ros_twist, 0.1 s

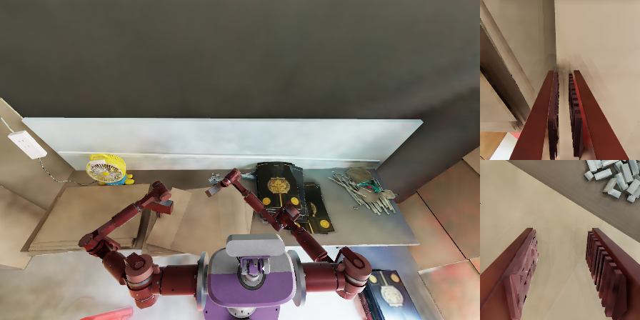R 567 188 94, 37 31 -88, 64 -77 1, 31. L 389 521 88, -13 23 -96, -21 -96 -20, 6. Camera -93 57 1224, 63 -4 -78, -2 -100 3

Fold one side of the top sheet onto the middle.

right_twist: {linear: {x: 0.008, y: 0.006, z: 0.000}, angular: {x: 0.00, y: 0.00, z: 0.00}}
right_gripper: {position: 0.030}
left_twist: {linear: {x: 0.000, y: 0.000, z: 0.000}, angular: {x: 0.00, y: 0.00, z: 0.00}}
left_gripper: {position: 0.000}
